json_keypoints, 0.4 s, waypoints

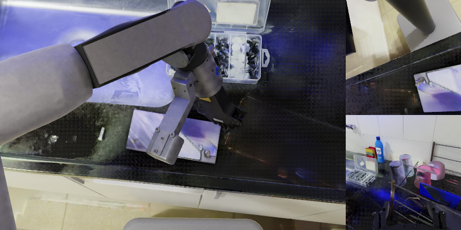R 258 -439 240, 90 33 -27, 34 -94 -1, 70. L 357 -64 54, -30 -35 -89, 36 82 -45, 5. Camera 157 9 861, 27 4 -96, 2 -100 -4
{"right": {"points": [149.9, -479.4, 272.7, 242.8, -396.8, 241.0, 273.8, -481.7, 239.8]}, "left": {"points": [393.1, -21.9, 160.0, 361.8, -54.2, 48.0, 353.0, -74.3, 59.0]}}

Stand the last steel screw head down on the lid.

{"left": {"points": [402.4, 32.0, 139.6, 345.9, -11.8, 42.5, 347.7, -31.1, 52.7]}}
